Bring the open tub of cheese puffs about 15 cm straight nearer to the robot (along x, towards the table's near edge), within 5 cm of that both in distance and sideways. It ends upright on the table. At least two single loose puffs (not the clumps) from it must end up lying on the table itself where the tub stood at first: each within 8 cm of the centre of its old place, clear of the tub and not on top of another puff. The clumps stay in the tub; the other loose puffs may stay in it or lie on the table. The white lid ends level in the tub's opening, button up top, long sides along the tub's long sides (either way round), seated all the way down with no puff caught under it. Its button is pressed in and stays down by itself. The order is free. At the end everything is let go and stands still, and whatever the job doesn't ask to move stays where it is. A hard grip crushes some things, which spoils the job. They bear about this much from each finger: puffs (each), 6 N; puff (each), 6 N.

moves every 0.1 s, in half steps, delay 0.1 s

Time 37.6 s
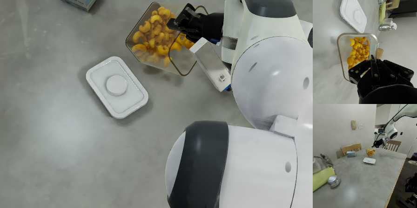C566 R508717402430552549452415522004e529611278

R507498492501502492497
R502496493501500494497
R501496494
hold
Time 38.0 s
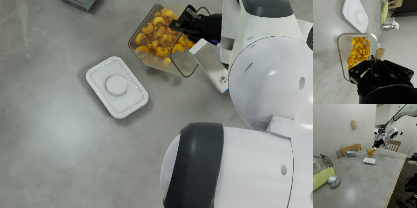C566 R509717401432555549449417522004e528610278

hold
R501504502
R500504503
R501502504
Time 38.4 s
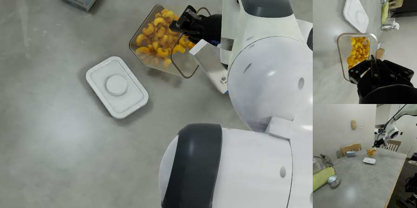C566 R509717400433555549448417522004e528609277

R499502506
R499502506
R499502506
R499502506
R505504504506500508497
R511504502512500516497
R517506500519500526497
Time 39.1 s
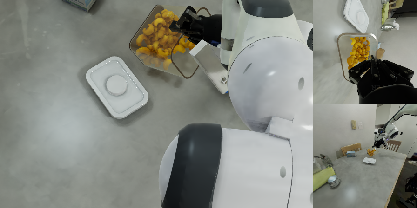C566 R509717400433555549448417521004e528610277

R522506499525500533497
R525506496528500537497
R526506498529500538497
R524504499529500538497
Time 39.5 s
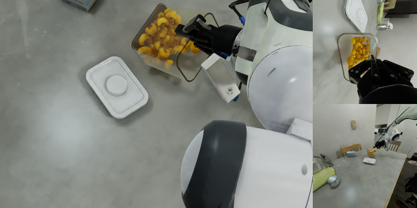C566 R513719398427542554458410513004e534613278

R522502503529500538497
R522500506529502538497
R524500509532502539497
R524502509533502537497
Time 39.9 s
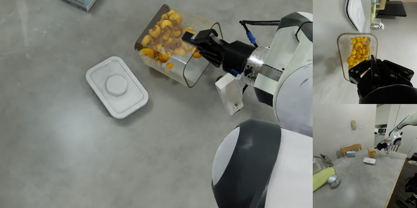C566 R517722396422524557472404502004e542620279

R528504507535502536497
R522504503539502528497
R519504498541502521497
R509498498540502513497
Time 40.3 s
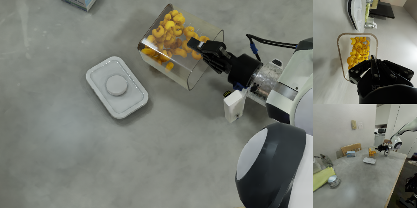C566 R520725393419506559484402488004e549629280

R500492500536504505497
R496486505525504503497
R497480510516502505497
R499478508512502509497
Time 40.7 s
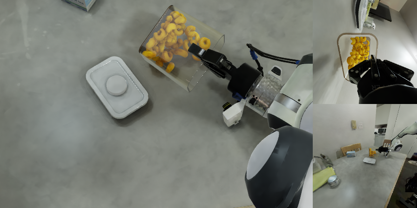C566 R520727392420499560483405475004e553634281

R502478509509502508497
R503480508507502510497
R503480508507502510497
R503484508506502508497
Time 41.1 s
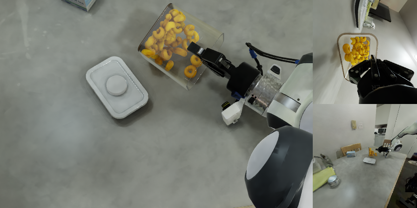C566 R520726392420497560483405473004e553634281

R504492505505502506497
R502498503
hold
hold
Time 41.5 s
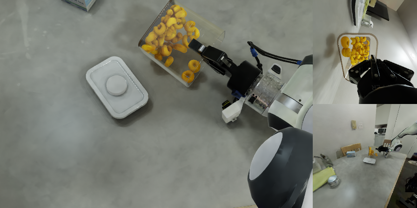C566 R520724393420493560486405471004e554635280

hold
hold
hold
hold
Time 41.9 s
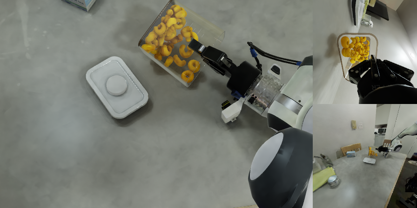C566 R520724393421492560487405470004e554635280

hold
hold
hold
R499498498491498504497
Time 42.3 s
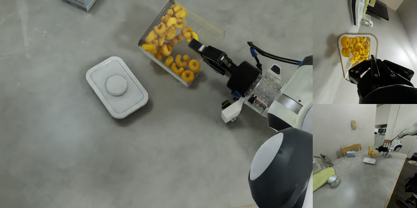C566 R520724393421492560487405470004e554635281

R496496498482498509497
R496496498471496515497
R494494499464496519497
R493494498462496519497
R493494498459496519497
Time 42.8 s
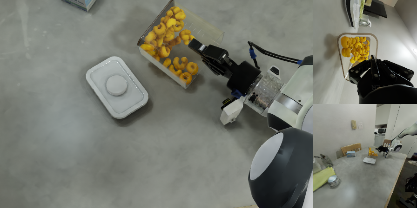C566 R520724393421492560493403478004e554635281

R492496499459496519497
R492498499456496518497
R492502496456496518497
R492506496455496517497
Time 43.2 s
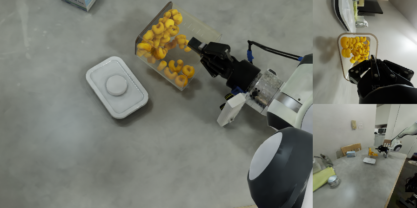C566 R520723394420492560505400493004e553635281

R494508495456496518497
R494510492456496518497
R496512491459496516497
R496514491461496515497
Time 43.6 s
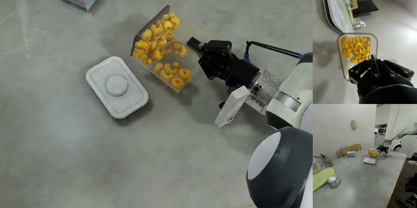C566 R519723394420493560517402512004e553635281

R496514491470496507497
R496512491477496503497
R496512491484496499497
R496512491486496498497
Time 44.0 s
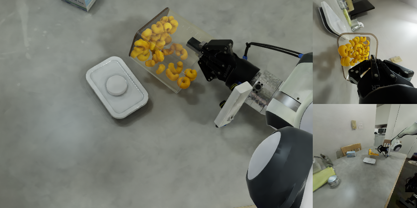C566 R519723394420493560523405520004e553635281

R496512491488496497497
R496512491488496497497
R496510491489498496497
R497506492492498496497
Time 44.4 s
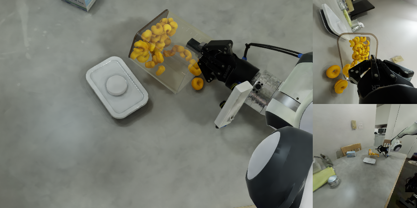C566 R519725394420495560524406523004e553635281

R497500492495498496497
R498496494
R499496496
R500498497
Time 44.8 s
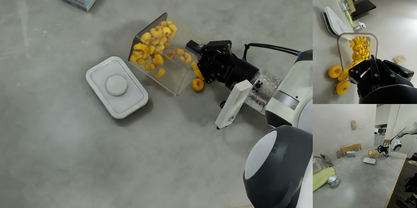C566 R519725393419498559522406526004e552634281

hold
hold
hold
hold
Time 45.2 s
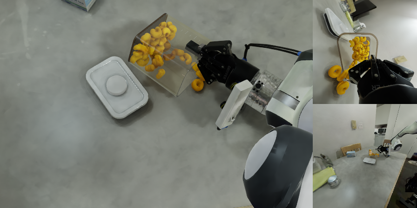C566 R518725392419498559522406527004e552633281

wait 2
R493500508496500491497
R484500512490498483497
R474464512479492466497
R463424508471486455497
R463402488471476445497
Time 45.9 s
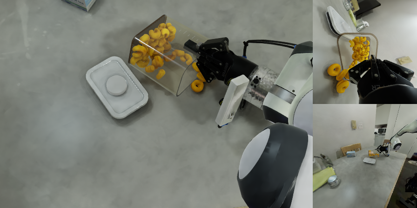C566 R517725394418508557513406532004e548629280

R466392468474472439497
R475418444483466438497
R483450425487464440497
R491480412494460442497
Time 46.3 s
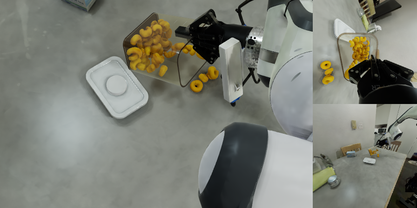C566 R511711392418539541479411541004e536611276

R497498407496458445497
R504504402500454447497
R507504400503452448497
R513502398506450448497
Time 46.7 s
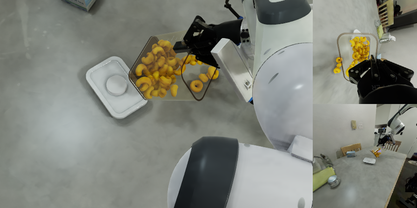C566 R511709379425562521446423535004e529602269

R516502395510448447497
R522504393510448447497
R528506391512446446497
R535510393509450443497
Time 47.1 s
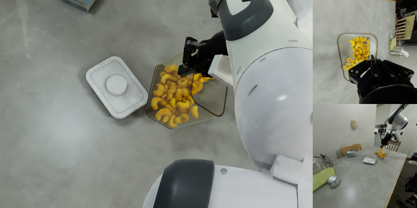C566 R513710364440580505421440517004e523595262

R540514397510452440497
R542530410510458437497
R542544420510464434497
R535560443510474434497
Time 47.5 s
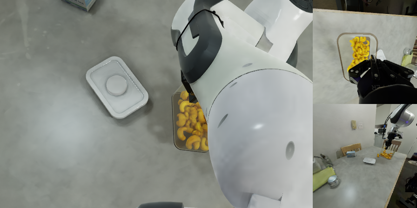C566 R520714350467594496406467496004e517589254

R529570463510482437497
R518564484509490453497
R510554497509494468497
R509542506505496484497
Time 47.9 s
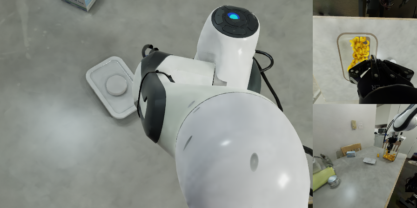C566 R523723343497600497401496487004e513587250

R511538514504498492497
R512536519504498495497
R510538520
R506530518
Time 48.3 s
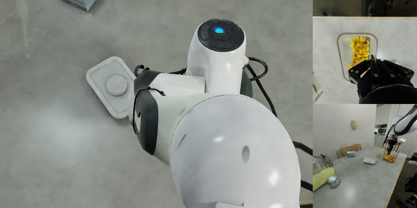C566 R524728342501600499401501487004e513588252

R503522518
R503514518503496498523
R503512518503496498523
R505512516503496498520
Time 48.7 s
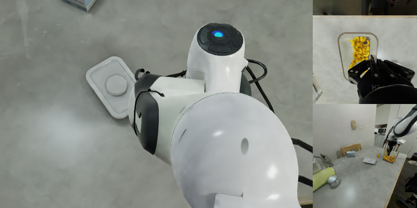C566 R524729342501600499401501487012e513588253

R502512513500496497510
R503512510
R502512509
R500510510
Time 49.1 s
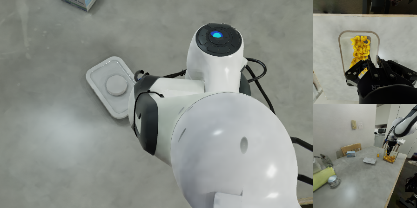C566 R525730343502600500401502485027e513589254

R502506509
R500504507
R501500504
hold
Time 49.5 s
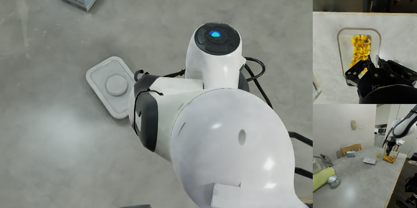C566 R525731344502600500401502485027e513589255

R499468498
R498440497
R492400499
R485366494498498501500
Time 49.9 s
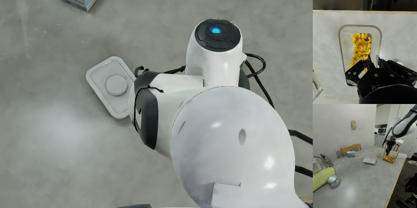C566 R525729346503600501401503485027e513589254

R439384521498486501500
R394416545497474502500
R354470568495464504540
R336514584492456503540
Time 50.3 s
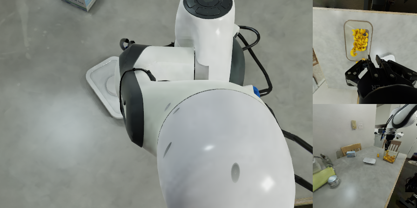C566 R517713352502600503402503479029e511587250

R338558595492454503540
R349586602492454503532
R365602600492458503522
R375604600492460503512
